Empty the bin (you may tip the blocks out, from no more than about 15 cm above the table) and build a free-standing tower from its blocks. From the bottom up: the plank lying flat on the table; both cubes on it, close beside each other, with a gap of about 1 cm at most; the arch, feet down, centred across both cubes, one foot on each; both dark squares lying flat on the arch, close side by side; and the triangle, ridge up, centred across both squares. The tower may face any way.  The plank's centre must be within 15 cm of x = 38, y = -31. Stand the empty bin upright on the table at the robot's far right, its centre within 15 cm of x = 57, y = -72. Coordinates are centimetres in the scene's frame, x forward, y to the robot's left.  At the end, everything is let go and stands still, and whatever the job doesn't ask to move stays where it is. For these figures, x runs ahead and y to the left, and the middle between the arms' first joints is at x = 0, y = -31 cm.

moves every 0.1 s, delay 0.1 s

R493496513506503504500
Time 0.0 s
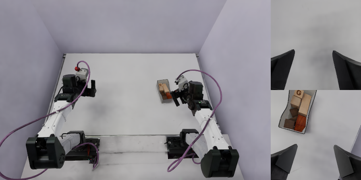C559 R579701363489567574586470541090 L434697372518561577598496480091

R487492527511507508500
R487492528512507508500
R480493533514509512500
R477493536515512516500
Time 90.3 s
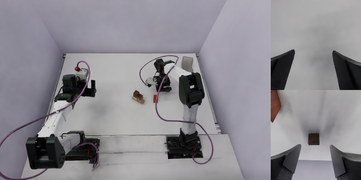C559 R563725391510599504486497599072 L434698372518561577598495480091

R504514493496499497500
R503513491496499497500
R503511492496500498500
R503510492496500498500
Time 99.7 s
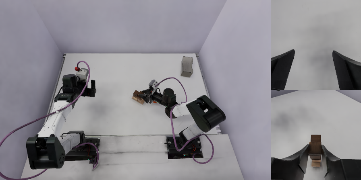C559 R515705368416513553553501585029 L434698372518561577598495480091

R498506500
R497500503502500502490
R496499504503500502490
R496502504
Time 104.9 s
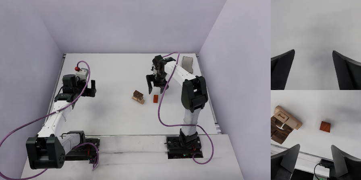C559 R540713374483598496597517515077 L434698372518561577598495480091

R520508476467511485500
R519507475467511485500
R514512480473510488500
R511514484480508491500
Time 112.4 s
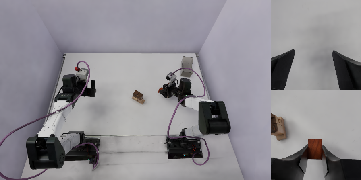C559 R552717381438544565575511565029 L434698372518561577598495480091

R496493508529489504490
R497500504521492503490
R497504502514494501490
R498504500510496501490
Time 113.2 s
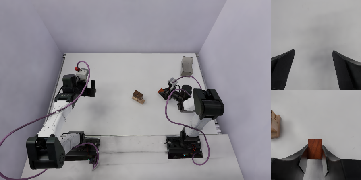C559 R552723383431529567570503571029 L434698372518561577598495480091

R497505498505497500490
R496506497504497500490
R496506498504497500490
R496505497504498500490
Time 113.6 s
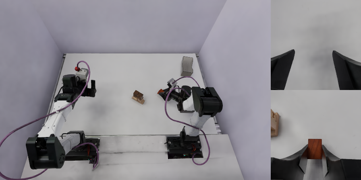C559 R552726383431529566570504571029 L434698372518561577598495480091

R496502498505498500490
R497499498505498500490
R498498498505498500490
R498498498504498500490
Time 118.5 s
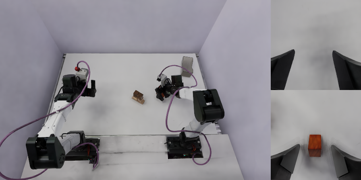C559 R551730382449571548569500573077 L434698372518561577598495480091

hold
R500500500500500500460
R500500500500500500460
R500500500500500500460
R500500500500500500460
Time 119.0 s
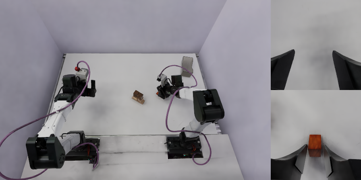C559 R551730382449571548569500573037 L434698372518561577598495480091

R500500500500500500465
R500500500500500500471
R500500500500500500471
R500500500500500500471
R501490490495500500490
R502479481489500499490
R499461484492499499490
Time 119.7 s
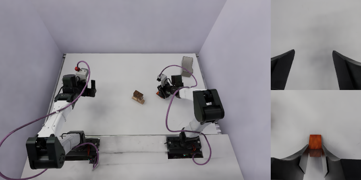C559 R552729382449572547569501573029 L434698372518561577598495480091

R496443492497498499490
R485435499503497500490
R477437499504496500490
R472451493502496500490
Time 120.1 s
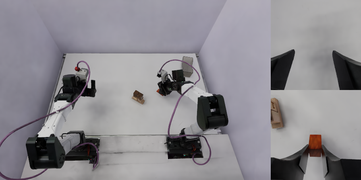C559 R549715381448573545567501575029 L434698372518561577598495480091

R471462489500497500490
R471469487
R470470488500500500490
R467469490502500501490
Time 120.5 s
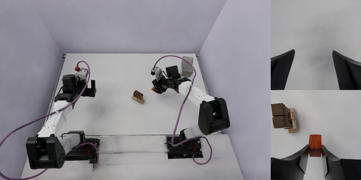C559 R539707378446573542561500579029 L434698372518561577598495480091

R466469492503500502490
R465471493503501503490
R464472493503501503490
R462476493502501504490
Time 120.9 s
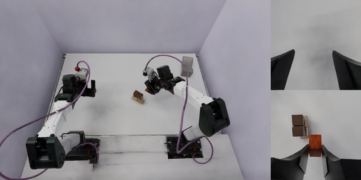C559 R527703374444573540557499582029 L434698372518561577598495480091

R463480494502500504490
R473485498501501503490
R478493501501502503490
R481496504501502503490
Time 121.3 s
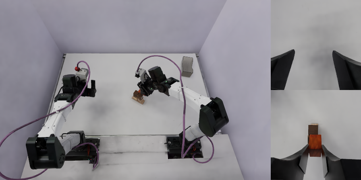C559 R516700369441572537553500585029 L434698372518561577598495480091

R481496504501502503490
R481495504502501503490
R486492506502502503490
R491492509503502504490
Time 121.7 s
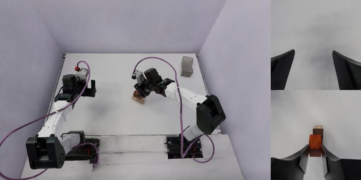C559 R512703368442573535552501585029 L434698372518561577598495480091

R495492511503503504490
R496495511503503503490
R498499510502503502490
R500502510501503502490
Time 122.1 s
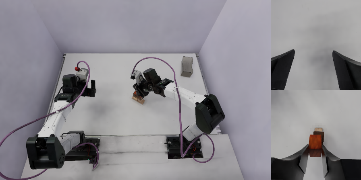C559 R510703369441572536552500585029 L434698372518561577598495480091

R501502508500503502490
R501500507
R501498505
R501497505
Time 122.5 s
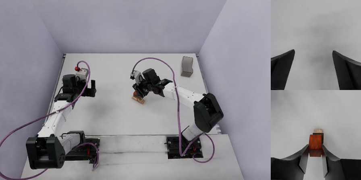C559 R510705369441572536552500585029 L434698372518561577598495480091

R501497505
R501497505
R501497504
R501498503
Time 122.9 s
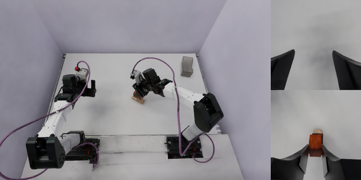C559 R510704370441571537553500585029 L434698372518561577598495480091

R500498501
hold
hold
hold
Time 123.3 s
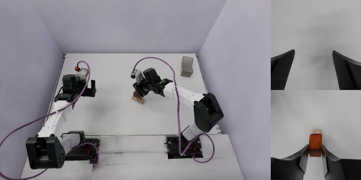C559 R510704371440571538554501584029 L434698372518561577598495480091

R500501501501500501490
R501502502502500501490
R500505502
R500507502
R499505502
R499504502
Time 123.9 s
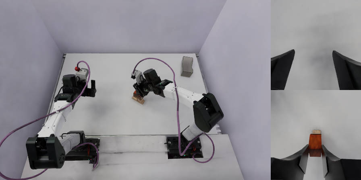C559 R510706371440570539554500584029 L434698372518561577598495480091

R499503501
R500503500
R500503500
R501503500
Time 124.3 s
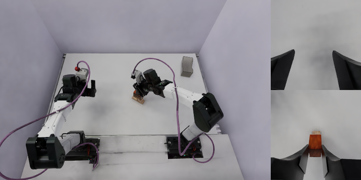C559 R510706371440569539554500584029 L434698372518561577598495480091

R500503499
R501502499
R500502499
R500500500
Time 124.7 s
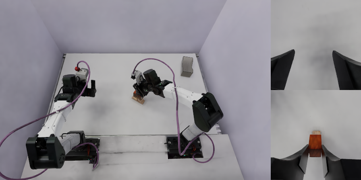C559 R510706371440570539554500584029 L434698372518561577598495480091

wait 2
R500500500500500500537
R500499500500500500537
R500498500500500500535
R500497500
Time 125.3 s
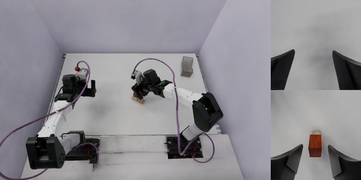C559 R510707371440570539554500584064 L434698372518561577598495480091

R501482499502500501500
R503466498503501502500
R511458489505502504500
R518450481508503507500
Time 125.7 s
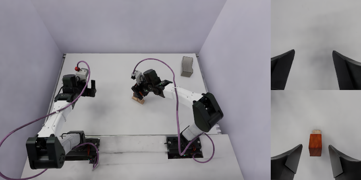C559 R510705371440570539554500584065 L434698372518561577598495480091

R520456479509503507500
R519473480506503505500
R515490486501503502500
R512500489499502500500
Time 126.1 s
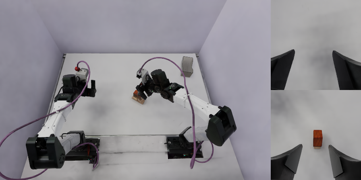C559 R514692366434560546555496584065 L434698372518561577598495480091

R511500490499502500500
R511495490500502501500
R511491490501503502500
R511491491501503502500
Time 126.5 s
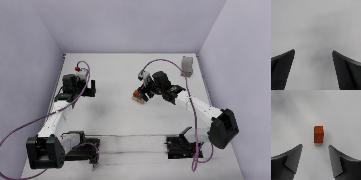C559 R516693363435560546555496583065 L434698372518561577598495480091

R509495493
R507497495
R506499497
R505499497
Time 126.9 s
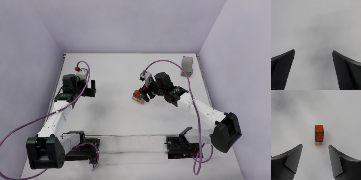C559 R518691362434558547556496583065 L434698372518561577598495480091

R505499497
R505499497
R505499497
R504499498
R502500499
hold
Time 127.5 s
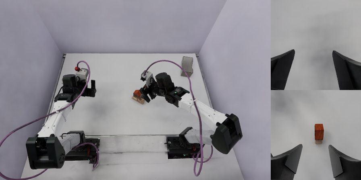C559 R519690361435559548557497582065 L434698372518561577598495480091

hold
hold
hold
hold
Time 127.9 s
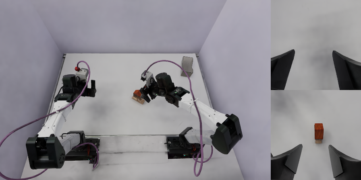C559 R519691361435559548557497582065 L434698372518561577598495480091

hold
hold
hold
hold
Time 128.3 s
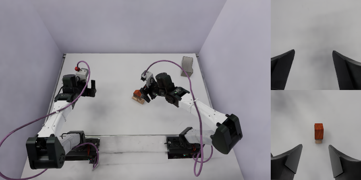C559 R519691361435559548557497582065 L434698372518561577598495480091

hold
hold
hold
hold
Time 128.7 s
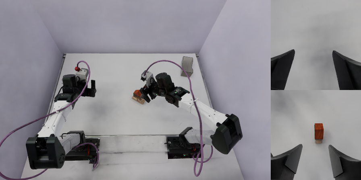C559 R519691361435559548557497582065 L434698372518561577598495480091

done
